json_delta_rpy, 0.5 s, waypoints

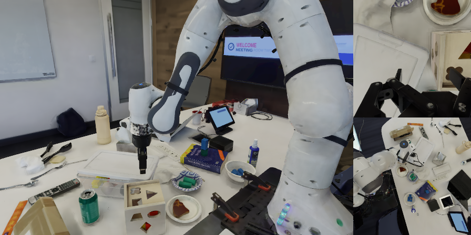R 513 177 187, 9 -5 -99, -85 52 -10, 88. Camera -98 565 661, 69 -64 -34, -67 -74 2

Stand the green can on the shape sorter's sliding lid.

{"arm": {"position": {"x": 30.2, "y": 96.8, "z": -18.1}, "rotation": {"roll": 2.3, "pitch": 3.3, "yaw": 7.8}}}
